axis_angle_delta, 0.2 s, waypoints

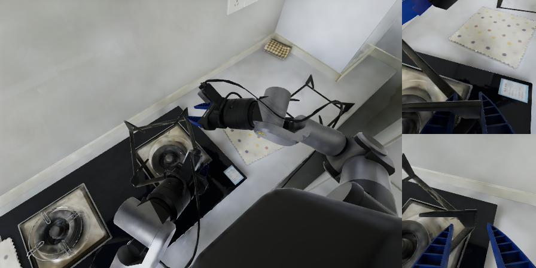R 484 -241 144, 79 29 -54, 34 -94 0, 45. L 337 -152 104, 29 -80 -53, -94 -34 0, 27. Camera 138 11 741, 39 -32 -87, -63 -77 0

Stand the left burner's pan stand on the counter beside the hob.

right position: 0.4 0.1 -0.6; rotation: -0.13 -0.64 0.76 0.1; gripper: 4.6
left rotation: -0.54 -0.84 0.09 0.1; gripper: 0.0
